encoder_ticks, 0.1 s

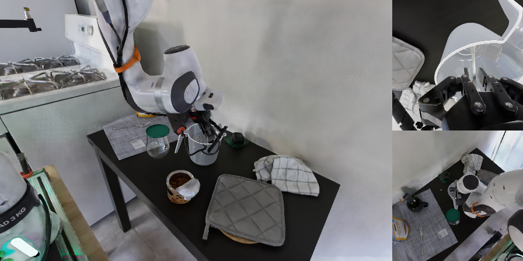R joints -7 18 -5 -140 -31 180 46, 560 -70 93, 36 -8 -93, 43 90 9, 26. Camera 104 -442 507, 60 58 -54, 71 -70 3
1972,2256,1993,449,1694,4099,2576,26

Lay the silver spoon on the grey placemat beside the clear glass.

1994,2279,1973,467,1681,4111,2604,24
